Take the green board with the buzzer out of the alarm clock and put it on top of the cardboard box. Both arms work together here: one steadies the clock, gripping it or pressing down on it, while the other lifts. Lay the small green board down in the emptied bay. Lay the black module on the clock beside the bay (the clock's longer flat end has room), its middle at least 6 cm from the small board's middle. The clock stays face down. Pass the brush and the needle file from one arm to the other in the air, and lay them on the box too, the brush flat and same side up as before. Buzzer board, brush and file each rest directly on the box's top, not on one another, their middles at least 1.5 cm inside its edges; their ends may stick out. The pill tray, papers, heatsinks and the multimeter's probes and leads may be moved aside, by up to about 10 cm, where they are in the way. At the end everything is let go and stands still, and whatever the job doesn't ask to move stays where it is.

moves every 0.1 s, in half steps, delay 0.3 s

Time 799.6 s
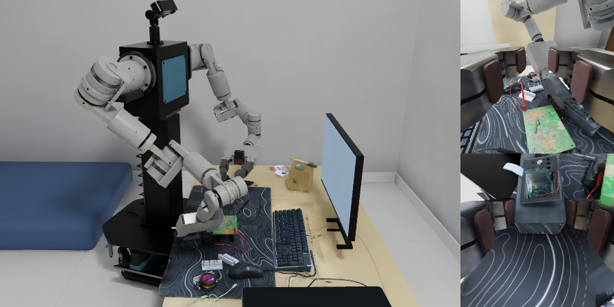C520 R460733639477571567595503530077e449640635 L499676663475508404403504526045e505649846

hold
hold
hold
hold
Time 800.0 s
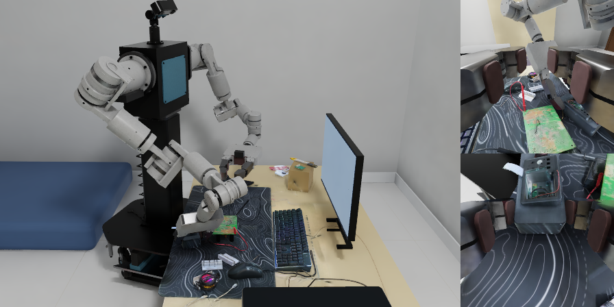C520 R460733639477571567595503530077e449640635 L499676663474508404403504526045e505649846

hold
hold
hold
hold
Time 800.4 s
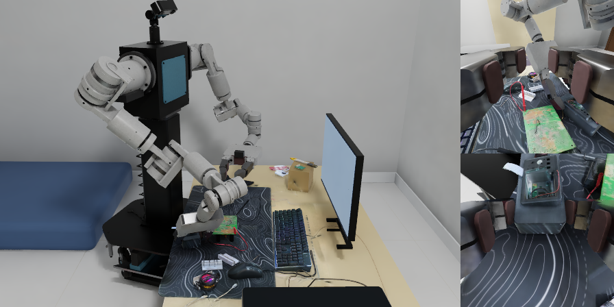C520 R460733639477571567595503530077e449640635 L499676663475508404403504526046e505649846

hold
hold
hold
hold
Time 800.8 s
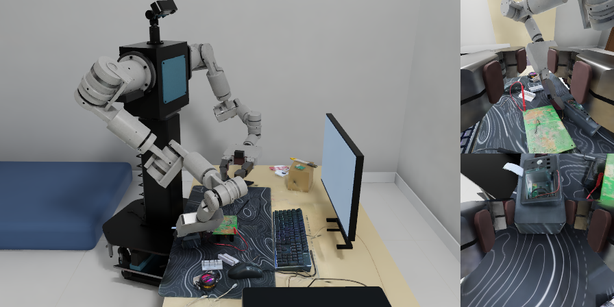C520 R460733639477571567595503530077e449640635 L499676663475508404403504526045e505649846

hold
hold
hold
hold
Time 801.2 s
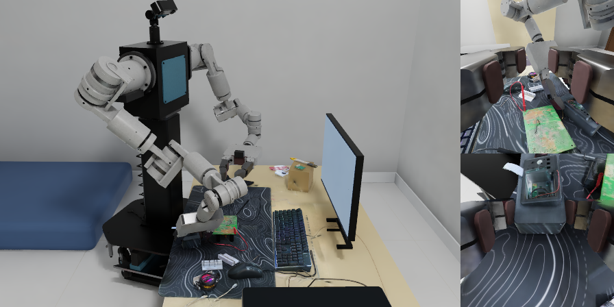C520 R460733639477571567595503530077e449640635 L499676663475508404403504526046e505649846

hold
hold
hold
hold
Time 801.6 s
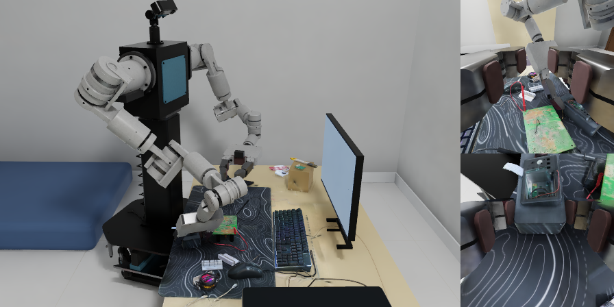C520 R460733639477571567595503530077e449640635 L499676663475508404403504526045e505649846

hold
hold
hold
hold
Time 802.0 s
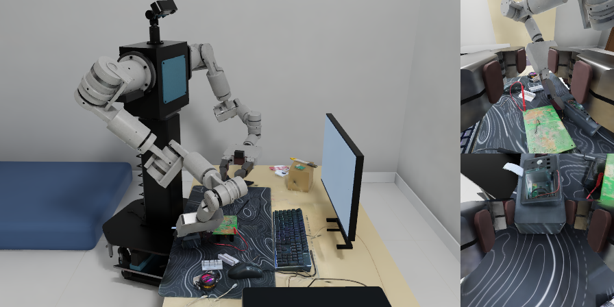C520 R460733639477571567595503530077e449640635 L499676663475508404403504526046e505649846

hold
hold
hold
hold
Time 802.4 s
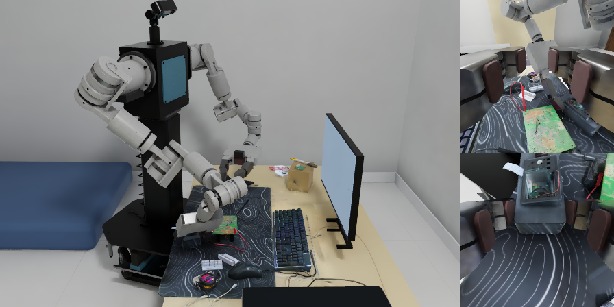C520 R460733639477571567595503530077e449640635 L499676663475508404403504526045e505649846

hold
hold
hold
hold
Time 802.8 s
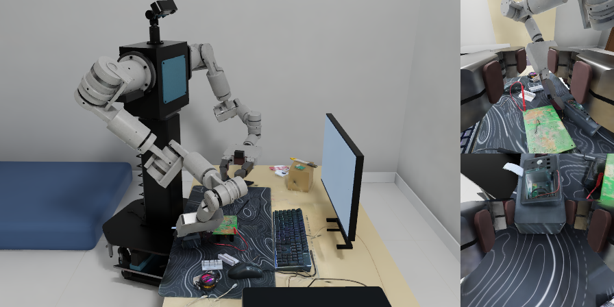C520 R460733639477571567595503530077e449640635 L499676663475508404403504526046e505649846

hold
hold
hold
hold
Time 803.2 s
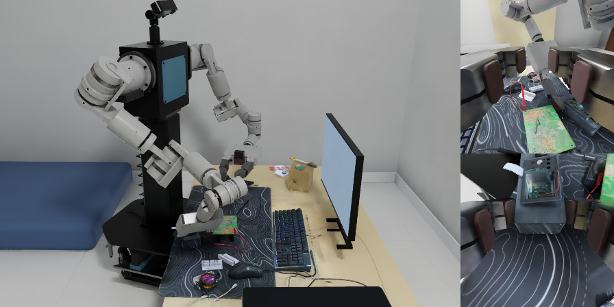C520 R460733639477571567595503530077e449640635 L499676663475508404403504526045e505649846

hold
hold
hold
hold
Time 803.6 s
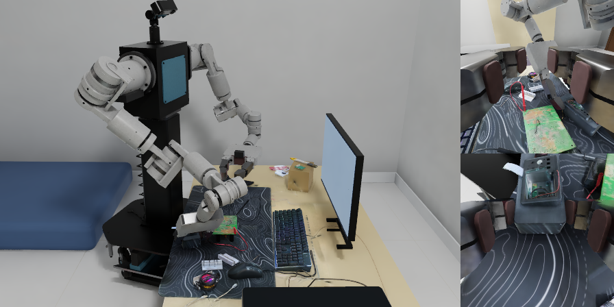C520 R460733639477571567595503530077e449640635 L499676663475508404403504526045e505649846

hold
hold
hold
hold
